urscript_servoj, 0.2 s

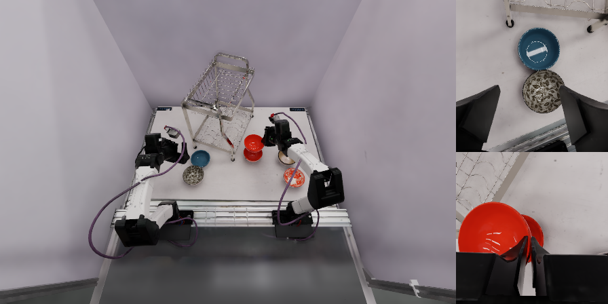R joints 14 84 58 -13 -9 12, 385 -175 155, 71 33 -62, 23 -94 -24, 5. L joints 3 57 55 -44 22 10, 267 263 203, 67 -33 -67, -33 -93 14, 85. Camera -191 9 982, 52 1 -86, 0 -100 -2
servoj([0.2451, 1.4587, 1.0142, -0.2331, -0.1537, 0.2036]) # right
rq_move(240) # right
servoj([0.0557, 0.9974, 0.9622, -0.7634, 0.3782, 0.1779]) # left
rq_move(0) # left

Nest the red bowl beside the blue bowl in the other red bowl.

servoj([0.2378, 1.5039, 0.9257, -0.1090, -0.1800, 0.1869]) # right
rq_move(255) # right
